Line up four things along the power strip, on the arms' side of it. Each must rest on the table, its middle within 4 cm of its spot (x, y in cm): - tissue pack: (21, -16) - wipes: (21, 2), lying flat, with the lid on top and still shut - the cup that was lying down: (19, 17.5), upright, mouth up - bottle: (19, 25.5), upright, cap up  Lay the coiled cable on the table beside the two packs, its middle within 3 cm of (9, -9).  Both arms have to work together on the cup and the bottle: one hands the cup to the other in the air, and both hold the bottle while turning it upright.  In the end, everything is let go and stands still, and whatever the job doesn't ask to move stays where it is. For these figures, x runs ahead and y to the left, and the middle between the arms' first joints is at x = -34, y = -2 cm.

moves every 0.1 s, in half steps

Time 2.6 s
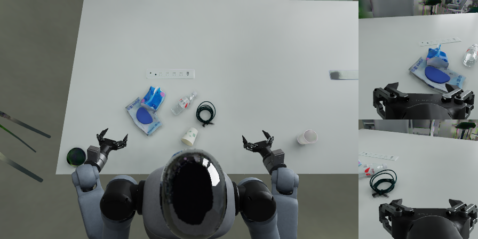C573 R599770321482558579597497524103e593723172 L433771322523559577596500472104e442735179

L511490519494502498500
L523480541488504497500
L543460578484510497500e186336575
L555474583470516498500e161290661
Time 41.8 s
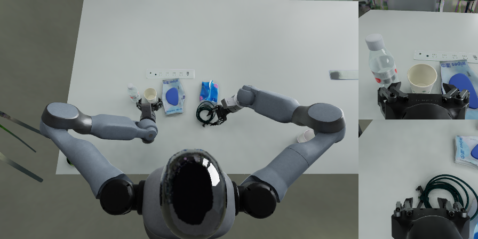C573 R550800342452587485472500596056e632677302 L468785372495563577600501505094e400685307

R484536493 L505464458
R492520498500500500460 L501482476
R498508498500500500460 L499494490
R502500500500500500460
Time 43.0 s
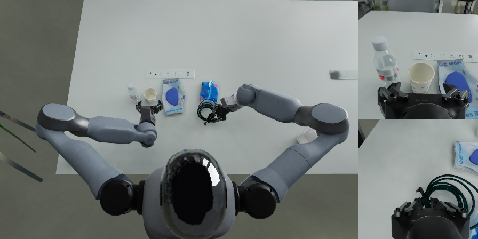C573 R549793341452587485472501596022e634674300 L469782368496563577600501505094e398683305

R496486500
R498498496
hold
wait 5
R480504499500498500490
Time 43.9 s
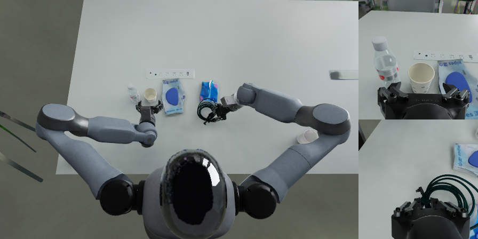C573 R548793341452587485472501596022e633673301 L469782368496563577600501505094e398683305

R460510498500496500490
R434516496500492500490
R422522495500492500490
R444534497
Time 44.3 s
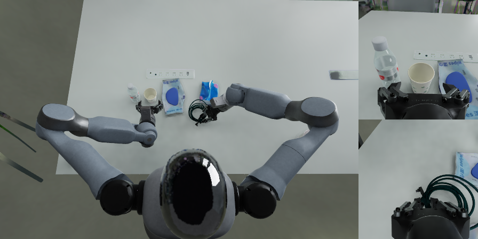C573 R536796340453587483467501594022e627676307 L469782368496563577600501505094e398683305

R476546499
R498544500
R500532500
R500516502500500500535
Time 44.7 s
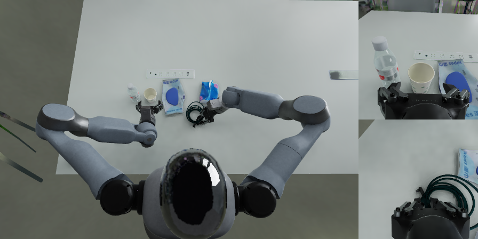C573 R534803340453587483467501595023e624679310 L469782368496563577600501505094e398683305

R500508502500500500535
R500504502502500500531
R498502500502498500513
hold
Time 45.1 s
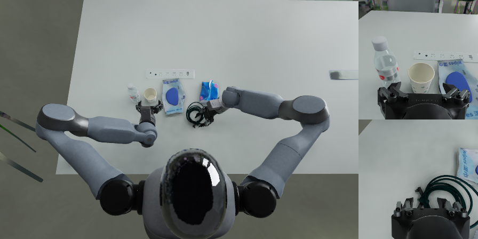C573 R534803341453587484467500594055e624679310 L469782368496563577600501505094e398683305

hold
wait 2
R512478503
R524452507
R539418512
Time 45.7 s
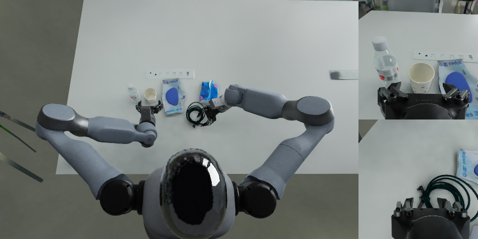C573 R538797341454587483466501594055e627676308 L469782368496563577600501505094e398683305

R544398505
R538412500
R528434492
R513468489
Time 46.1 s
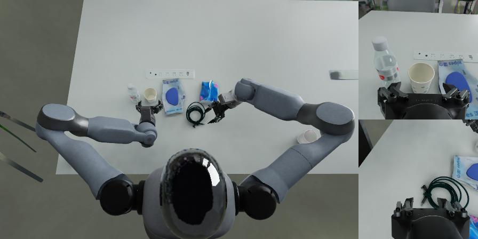C573 R544782340453587483466500594055e633669299 L469782368496563577600501505094e398683305

R504488498
hold
hold
hold
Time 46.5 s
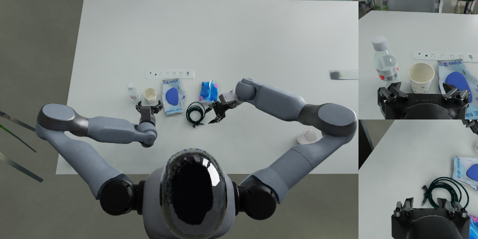C573 R545782340453587483466500594055e634668298 L469782368496563577600501505094e398683305

hold
hold
hold
hold
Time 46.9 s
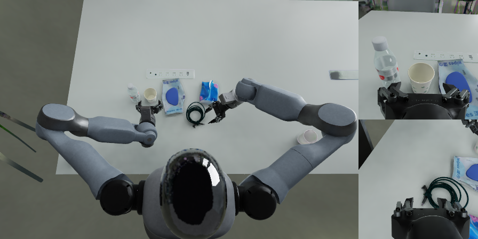C573 R545781340453587483466500594055e634668298 L469782368496563577600501505094e398683305

hold
hold
hold
hold
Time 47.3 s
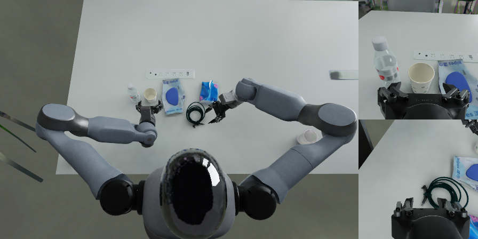C573 R545781340453587483467500594055e634668298 L469782368496563577600501505094e398683305

hold
hold
hold
hold
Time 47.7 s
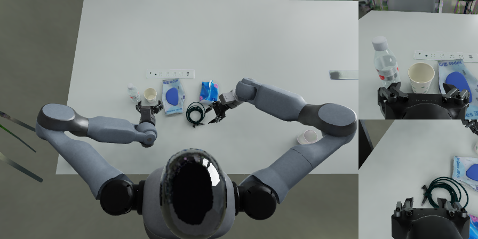C573 R545781340453587483467500594055e634668298 L469782368496563577600501505094e398683305

done
